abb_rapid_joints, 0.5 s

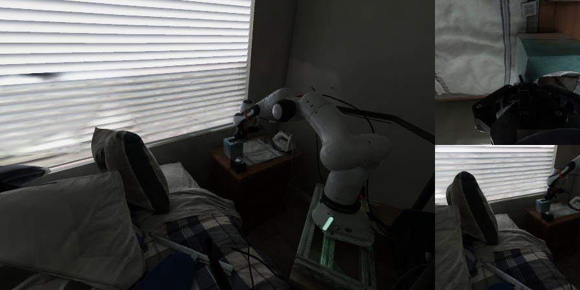R joints -39 67 3 -61 -3 143 0, 662 -498 103, 21 -14 -97, 57 82 0, 3. Camera 98 761 816, 45 -75 -48, -86 -51 0
MoveAbsJ [-38.9,66.6,2.8,-61.2,-3.2,142.6,0.4], vmax, fine, tool0;
g_MoveTo 3.1;

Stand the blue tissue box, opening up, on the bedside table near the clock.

MoveAbsJ [-38.8,66.9,2.8,-61.1,-3.2,143.1,0.5], vmax, fine, tool0;
g_MoveTo 0.0;
